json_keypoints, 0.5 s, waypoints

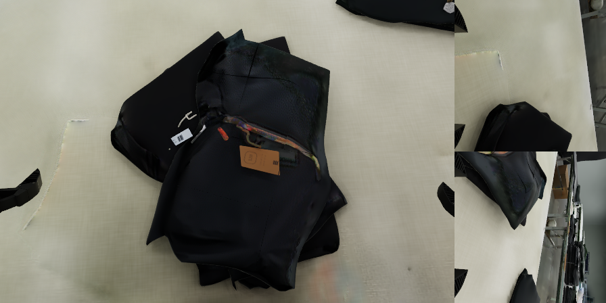R 368 -428 202, 88 40 -27, 42 -91 1, 94. L 475 448 194, 76 -29 -59, -36 -93 -1, 94. Camera 207 50 836, 36 -4 -93, -11 -99 0
{"right": {"points": [263.3, -475.9, 233.7, 344.3, -375.7, 201.3, 392.4, -479.5, 202.0]}, "left": {"points": [384.5, 482.6, 264.7, 454.4, 394.2, 194.1, 496.0, 500.8, 194.7]}}

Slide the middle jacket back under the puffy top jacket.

{"right": {"points": [276.7, -467.9, 234.2, 348.3, -371.3, 187.7, 398.8, -450.1, 197.1]}, "left": {"points": [395.7, 471.9, 262.4, 460.7, 392.7, 184.3, 500.0, 477.8, 187.0]}}
